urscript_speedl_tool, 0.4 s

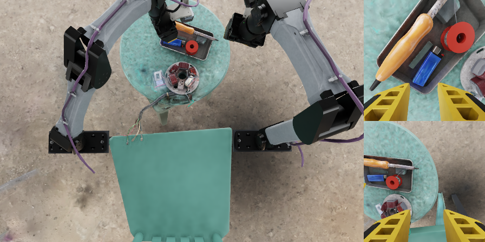R 184 688 307, -11 98 16, 97 14 -21, 39. L -29 791 371, 24 97 -7, 37 -16 -92, 33. Camera 854, 2 100 7, 100 -2 0

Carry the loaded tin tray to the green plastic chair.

speedl(in_tool([-0.010, -0.059, 0.102, 0.04, -0.16, 0.13]), a=5) # right
rq_move(173) # right
speedl(in_tool([-0.003, -0.012, -0.001, 0.02, 0.00, -0.36]), a=5) # left
rq_move(179) # left
